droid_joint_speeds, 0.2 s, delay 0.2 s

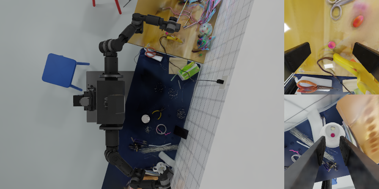R joints 159 -43 53 78 64 -121 -124, 379 -597 164, 2 0 -100, -64 -77 -1, 26. L joints -126 -48 117 -84 -51 102 -96, 439 575 63, 1 0 -100, 98 -18 1, 86. Camera 176 91 1990, 2 -3 -100, 100 -1 2

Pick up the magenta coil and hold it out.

[0.00, 0.00, 0.00, 0.00, 0.00, 0.00, 0.00, 0.71, 0.04, 0.00, 0.00, 0.00, 0.02, -0.05, 0.03, 0.55]
